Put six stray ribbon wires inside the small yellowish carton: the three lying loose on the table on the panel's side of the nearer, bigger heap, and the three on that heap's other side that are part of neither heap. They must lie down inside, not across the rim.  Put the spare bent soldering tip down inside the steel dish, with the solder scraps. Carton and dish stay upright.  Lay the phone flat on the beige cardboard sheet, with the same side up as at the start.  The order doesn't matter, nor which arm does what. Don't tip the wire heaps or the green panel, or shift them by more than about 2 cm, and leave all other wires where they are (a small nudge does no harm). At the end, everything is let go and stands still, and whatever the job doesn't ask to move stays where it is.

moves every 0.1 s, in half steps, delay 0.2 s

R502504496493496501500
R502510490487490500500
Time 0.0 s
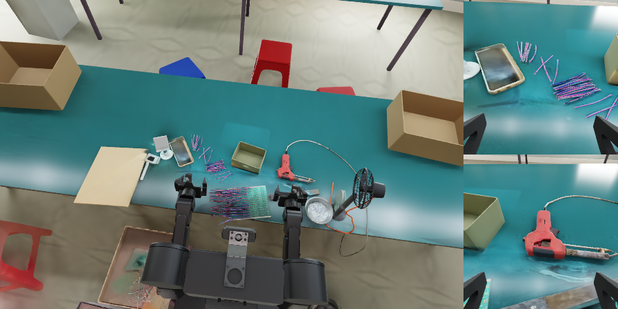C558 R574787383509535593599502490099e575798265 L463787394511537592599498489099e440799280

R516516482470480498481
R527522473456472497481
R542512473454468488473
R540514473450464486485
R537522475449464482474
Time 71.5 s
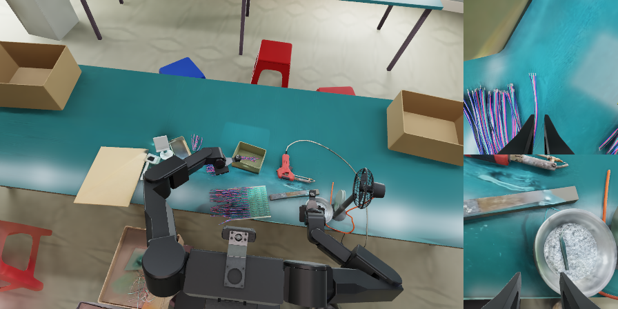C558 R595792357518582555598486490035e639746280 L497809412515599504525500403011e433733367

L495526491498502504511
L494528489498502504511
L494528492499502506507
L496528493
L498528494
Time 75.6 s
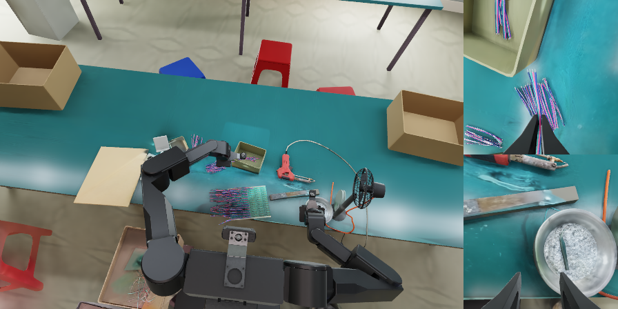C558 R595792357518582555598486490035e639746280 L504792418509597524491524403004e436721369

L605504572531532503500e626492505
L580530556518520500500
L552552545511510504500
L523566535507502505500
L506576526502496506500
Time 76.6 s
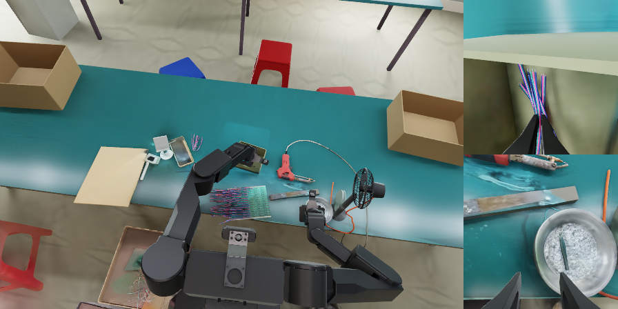C558 R595792357518582555598486490035e639746280 L533808434518590539464543417004e479725369

L501500504
hold
hold
hold
hold
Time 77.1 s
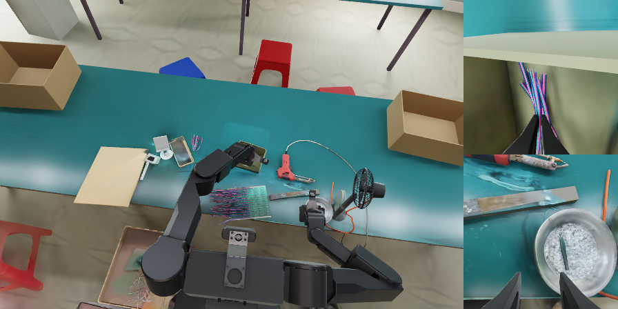C558 R595792357518582555598486490035e639746280 L533808434517590539464543417004e480725369

hold
hold
hold
L502502499500500500513
L502502499500500500513
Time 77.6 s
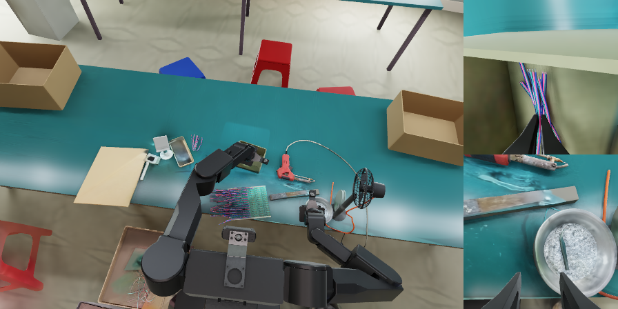C558 R595792357518582555598486490035e639746280 L533808435516590540463543418004e480725369

L502502499500500500509
L503500497
hold
L503500497
L502488496499498498500
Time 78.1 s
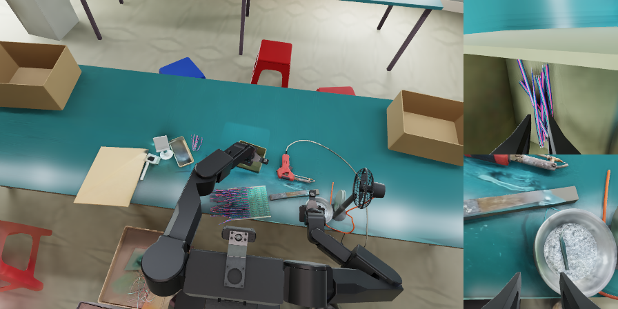C558 R595792357518582555598486490035e639746280 L532809435516590540463543418015e480725369

L501474494496494498500
L490438490491484492500
L465408495490472490500
L439400508491458486512
L438416507490446485512
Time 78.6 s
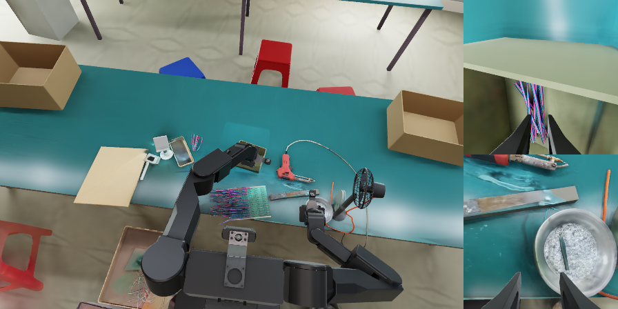C558 R595792357518582555598486490035e639746280 L532804431512592537471539412015e475725370

L440446490488444482516
L438466484489444480510
L419484483489442480515e398552483
L416486489492442481511e404548478
L417492490495440478516
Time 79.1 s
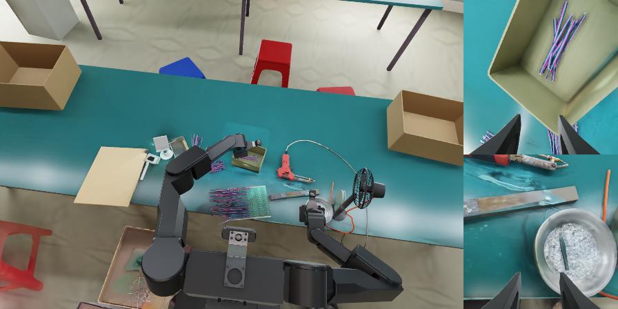C558 R595792357518582555598486490035e639746280 L515789432504594534524532408036e452727371

L415496494498440478511
L409506497501442479516
L402514497502440480511
L399518500503440482516
L399518503506440482511
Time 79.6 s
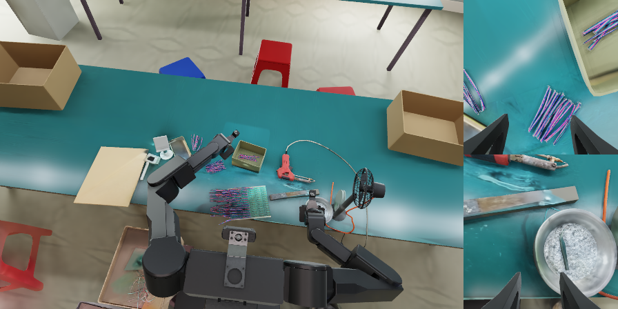C558 R595792357518582555598486490035e639746280 L494790432501594534574522437059e434739365

L396518505510438484516e448524468
L396518505511438486511e453522468
L396520505510440487517
L399522505513440487512
L405526508512442490514
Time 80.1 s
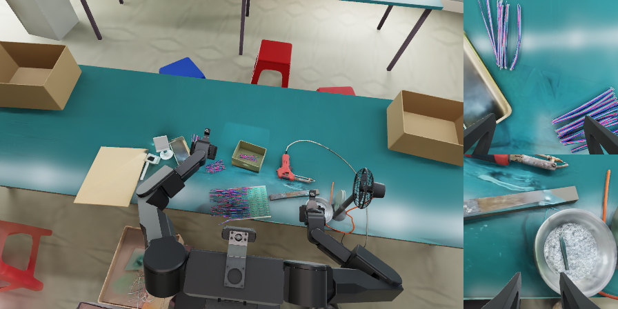C558 R595792357518582555598486490035e639746280 L470797433494592539599511489083e423747357

L405528510512446493508
L414530518509460495506
L426536520505470496500
L452530514500480497500
L477522506497488497500
